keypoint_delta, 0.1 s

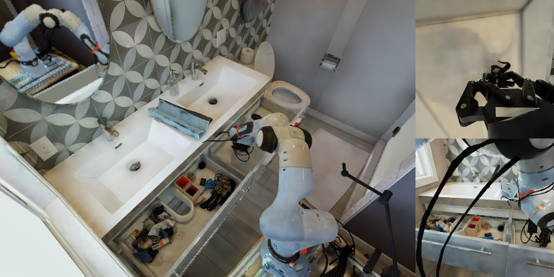R 204 1268 1001, -21 97 15, -61 -25 75, 73. Camera 1043, 0 76 65, 100 0 0

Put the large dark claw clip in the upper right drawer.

R498508504484491531531513469
